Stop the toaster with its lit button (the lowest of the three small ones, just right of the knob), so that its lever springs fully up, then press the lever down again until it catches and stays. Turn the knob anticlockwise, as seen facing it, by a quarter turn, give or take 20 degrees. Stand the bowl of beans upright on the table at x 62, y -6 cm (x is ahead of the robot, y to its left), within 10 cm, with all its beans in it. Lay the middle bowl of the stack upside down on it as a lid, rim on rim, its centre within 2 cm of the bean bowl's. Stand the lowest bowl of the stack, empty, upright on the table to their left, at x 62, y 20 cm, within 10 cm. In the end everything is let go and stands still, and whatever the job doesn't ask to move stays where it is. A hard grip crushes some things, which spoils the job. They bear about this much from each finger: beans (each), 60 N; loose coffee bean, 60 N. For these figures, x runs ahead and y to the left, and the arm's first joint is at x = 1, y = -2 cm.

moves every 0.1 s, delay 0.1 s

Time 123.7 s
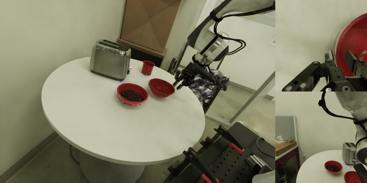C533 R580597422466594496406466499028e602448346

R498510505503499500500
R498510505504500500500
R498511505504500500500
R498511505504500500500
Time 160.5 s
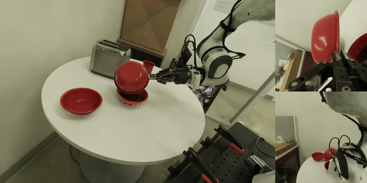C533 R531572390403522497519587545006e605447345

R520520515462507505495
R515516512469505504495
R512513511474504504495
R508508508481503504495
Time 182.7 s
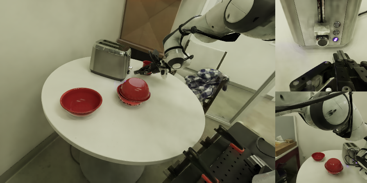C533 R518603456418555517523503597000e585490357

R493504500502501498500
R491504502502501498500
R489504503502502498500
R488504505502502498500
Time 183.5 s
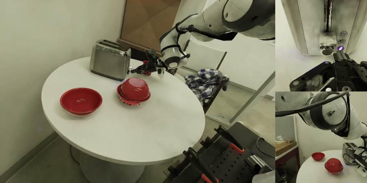C533 R512602455418555517521501598000e583490356

R492509508501503498500
R491510508
R491511507
R492512506
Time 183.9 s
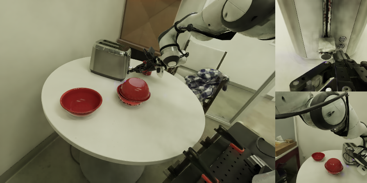C533 R510601456419555518522501598000e582490356

R493512505
R494512505
R494512505
R494511504
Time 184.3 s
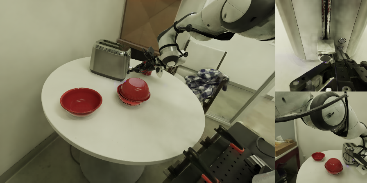C533 R510601457419556518523501597000e582491356

R495511504
R495511504
R495511504
R495510504
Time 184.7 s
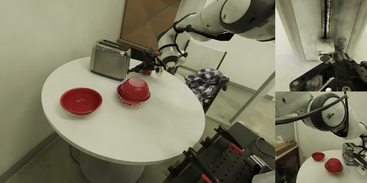C533 R510602457419556519523501597000e582491356

R495508503
R500500500500500500500
hold
hold
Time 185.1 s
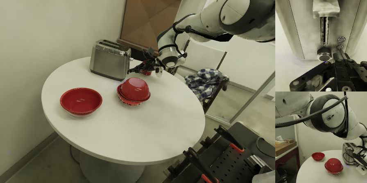C533 R510602457419556519523501597000e582492356

hold
R504500499
R508501499
R515501498
R522502497
R524502494498500501500
R524501491496500502500
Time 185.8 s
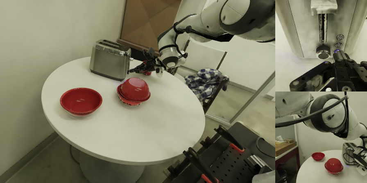C533 R512603458420556519524501597000e582492356

R518498487492499505500
R514496485488499507500
R510494483485499508540
R508495483484498508540
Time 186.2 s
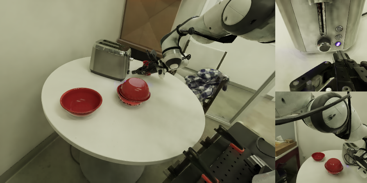C533 R514603455417553515525511596003e585492357

R508496485486498506540
R507498486486498506531
R507499487486498506522
R507500491490499504512
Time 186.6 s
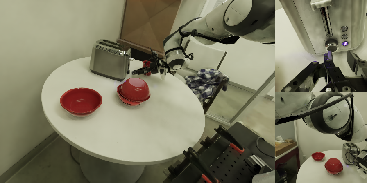C533 R514602451413549507523526594040e587492358

R507500494491499504500
R506500495492498503500
R506499496493498503500
R507500498494498503500
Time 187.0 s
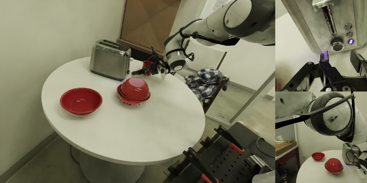C533 R514602449412547504522534592044e588493358

R507500499496498502500
R508500500
R508500500
R508500500
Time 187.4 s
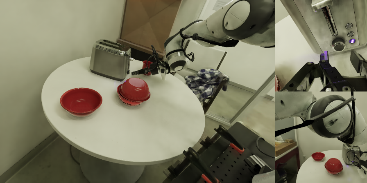C533 R514602448411546501521537590044e589495358

R507500500
R505500500
R502500500
hold
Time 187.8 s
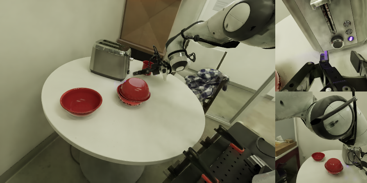C533 R516602449411545500519538590044e590495358

hold
hold
hold
hold
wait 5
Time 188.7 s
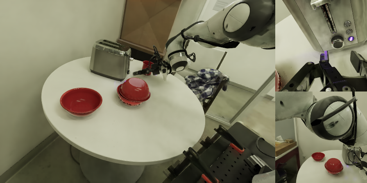C533 R516602448411545500519538590044e590495358

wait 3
R499500501
R498501501
R495501502
R492501502
R489502503
R488503504
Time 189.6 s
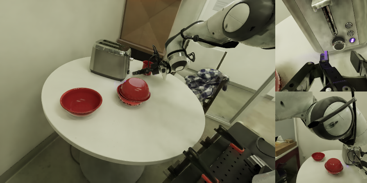C533 R514601448411545499519539590044e589496358

R490503504
R491504505
R492504506501502499500
R493504506
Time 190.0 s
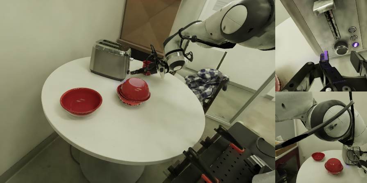C533 R511601448411545499518539590044e588497358

R492504506
R492504506
R493504505
R495504505
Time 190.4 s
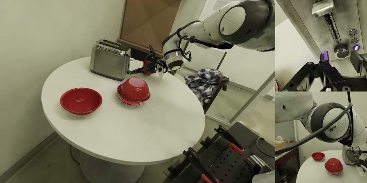C533 R509602449411546499519539590044e587498358

R497503505
R498503505
R499502505
R499502504
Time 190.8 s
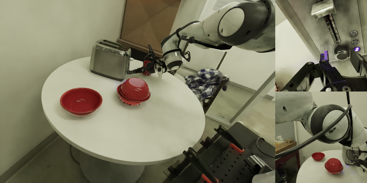C533 R508602449411546499519538590044e586499357

R499502503
R499502502
hold
hold
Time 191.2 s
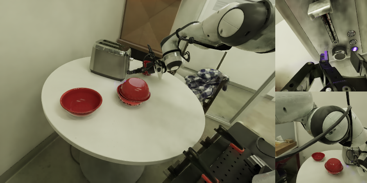C533 R508603450411546500520538590044e586499357

hold
hold
R499498500
R499498500
R499498500
R499498500
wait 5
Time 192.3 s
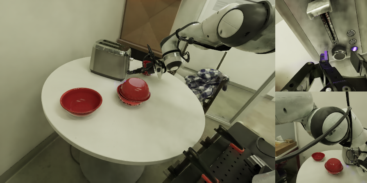C533 R508603450411546501520538590044e586500357

hold
hold
hold
hold
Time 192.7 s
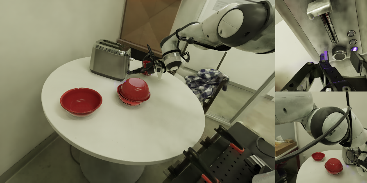C533 R508603450411546501520538590044e586500357

hold
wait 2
R501499500500500501460
R501499500500500501460
R500499500500500501460
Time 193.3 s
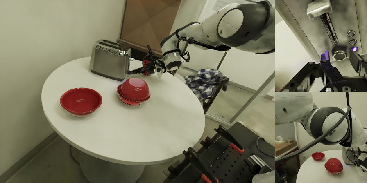C533 R508603450411546501520538590031e586500357

R500499499500500500469
R500500499500500500473
R500500499500500500473
R500500499500500500473
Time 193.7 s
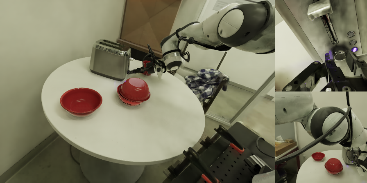C533 R508602450411546501520538590027e586500357

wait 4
R500500499502500500490
R500500499504500499490
R500500499508500499490
R500500500511499498490
R500501500513499497490
R500501500515499497490
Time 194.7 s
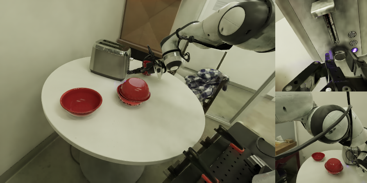C533 R508603450411546503520531593027e586498357

R500501500517500496490
R500500500518500496490
R501501500519500495490
R501500500519500495490
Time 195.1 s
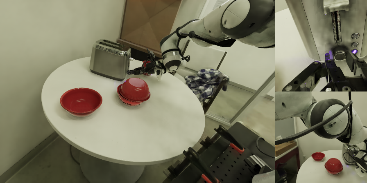C533 R508603450412547510518514597027e586494357

R501500500520500495490
R501500500521500495490
R501500500522500495490
R501500500523500495490
